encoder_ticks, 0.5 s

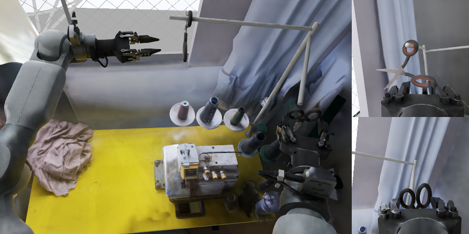R joints 132 22 -110 134 158 -34 88, 421 -365 712, 89 -39 -24, -33 -90 28, 66. L joints 143 72 -118 -29 -89 0 72, 707 -27 635, 11 -99 2, -99 -11 -11, 39. Camera 152 -2 1191, 48 -11 -87, -5 -99 10
3544,2299,791,3571,3841,1657,3044,66,3669,2867,701,1714,1035,2043,2869,39

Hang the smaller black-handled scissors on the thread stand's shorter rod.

3601,2316,716,3553,3835,1682,3007,25,3669,2867,701,1714,1035,2043,2869,40
